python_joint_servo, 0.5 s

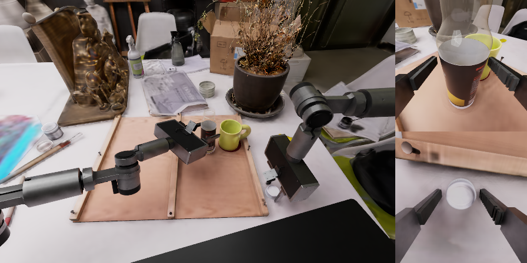R joints -4 47 -4 -117 84 85 -11, 358 -317 19, 0 1 -100, 100 -9 0, 54. L joints 18 93 9 -74 -9 19 -71, 587 -170 104, 46 -82 -34, -87 -49 0, 75. Torso joints 460. Base. Head -15 45. Camera 139 -17 573, 68 -17 -71, -25 -97 0
right.servo_j([-0.071, 0.815, -0.073, -2.038, 1.468, 1.479, -0.196])
right.gripper.move(0.054)
left.servo_j([0.312, 1.615, 0.166, -1.284, -0.157, 0.332, -1.242])
left.gripper.move(0.075)
torso.move(0.460)
base.move(0.000, 0.000, 0.000)
head.move(-0.262, 0.784)

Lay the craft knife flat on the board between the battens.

right.servo_j([-0.011, 0.767, -0.032, -2.030, 1.562, 1.517, -0.249])
right.gripper.move(0.055)
left.servo_j([0.300, 1.507, 0.158, -1.472, -0.152, 0.407, -1.242])
base.move(0.000, 0.000, -0.001)
head.move(-0.260, 0.783)
